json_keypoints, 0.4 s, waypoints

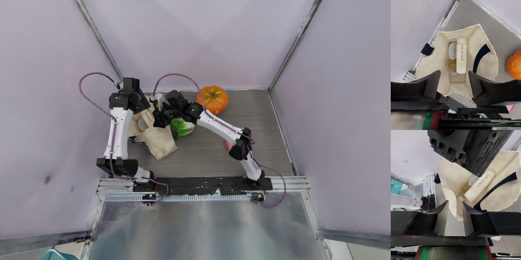R 264 231 291, 11 90 -41, 96 -21 -21, 36. L 328 336 308, 56 36 -75, 55 -83 1, 79. Camera -170 16 951, 50 2 -87, -1 -100 -3
{"right": {"points": [250.7, 122.1, 340.6, 237.0, 236.4, 296.7, 290.5, 224.6, 285.1]}, "left": {"points": [261.2, 292.2, 397.8, 355.5, 294.5, 308.6, 300.7, 377.1, 307.9]}}

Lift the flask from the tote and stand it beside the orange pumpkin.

{"right": {"points": [253.0, 122.3, 305.0, 239.1, 236.7, 261.2, 293.4, 224.7, 249.5]}, "left": {"points": [261.2, 292.0, 397.8, 355.8, 294.1, 308.5, 300.4, 377.6, 308.0]}}
